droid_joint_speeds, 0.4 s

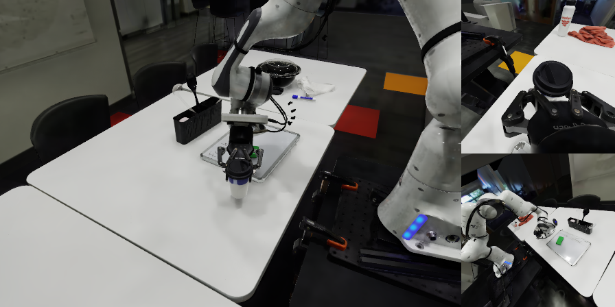R joints -28 46 8 -112 34 111 20, 443 -4 109, -29 77 -57, 93 37 2, 64. Camera 182 573 663, 36 -73 -59, -90 -44 -1

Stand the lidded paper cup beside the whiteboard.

[0.00, 0.01, 0.01, 0.00, 0.00, 0.01, 0.00, 0.26]
